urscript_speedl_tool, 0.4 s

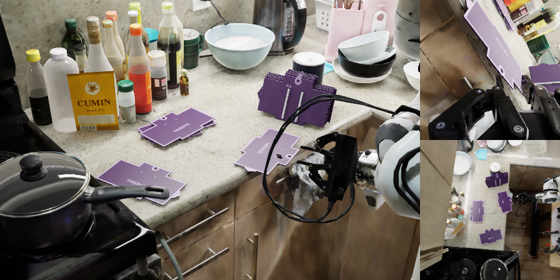R 222 742 1102, -65 28 71, 22 -82 52, 30. Camera 764, 0 54 84, 100 0 0

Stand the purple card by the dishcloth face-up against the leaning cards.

speedl(in_tool([-0.005, -0.009, 0.005, -0.23, 0.36, -0.60]), a=5)
rq_move(170)
